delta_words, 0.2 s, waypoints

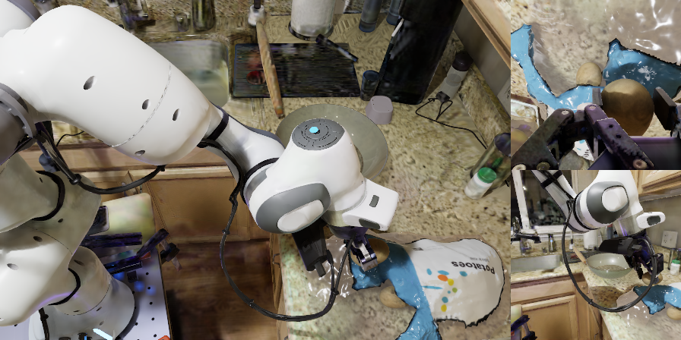R 208 706 323, 36 93 -9, -25 19 95, 53. Camera 863, 0 80 60, 100 0 0

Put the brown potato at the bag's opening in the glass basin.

R left 7 up 13 away 78 tipaway 1 ccw 1 tipleft 1 close 40
